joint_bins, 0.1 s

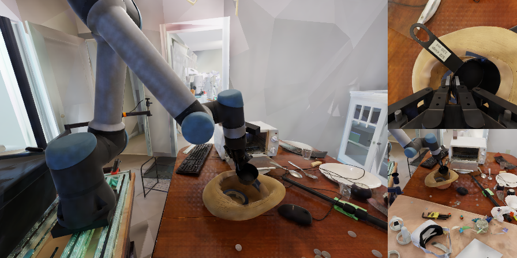R joints -200 -74 127 -153 -75 -35, 533 17 175, 24 18 -95, 30 -95 -10, 6. Camera 230 -480 492, 23 93 -27, 97 -26 -5

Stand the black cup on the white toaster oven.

133 133 117 134 125 128 0
